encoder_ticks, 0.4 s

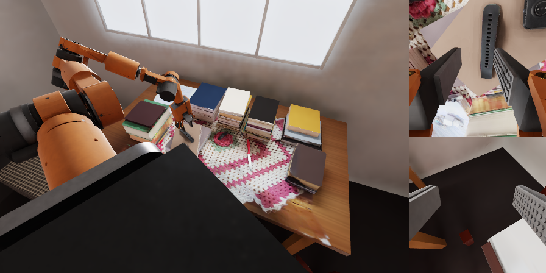R joints 112 -76 -87 -78 18 53 -8, 621 -396 123, 75 0 -66, 1 -100 0, 73. L joints -87 -12 126 -118 -46 58 43, 391 622 160, 19 8 -98, -98 -4 -19, 36. Torso joints 60. Base. Head 50 49. Camera 31 46 868, 42 50 -76, 77 -63 0
3324,1181,1058,1157,2247,2651,1961,73,1062,1909,3476,711,1524,2711,2534,36,60,0,0,2048,2618,2602

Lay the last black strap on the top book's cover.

3324,1181,1058,1157,2247,2651,1961,73,982,1874,3495,719,1500,2776,2514,39,60,0,0,2048,2618,2602
